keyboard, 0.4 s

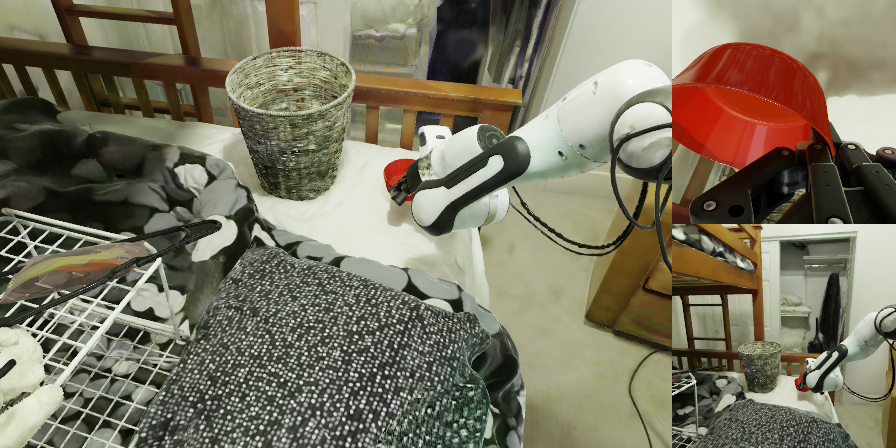R 136 767 902, -39 76 52, -58 24 -78, 6. Camera 798, 0 70 72, 100 0 0

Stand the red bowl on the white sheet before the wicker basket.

> f8 x6
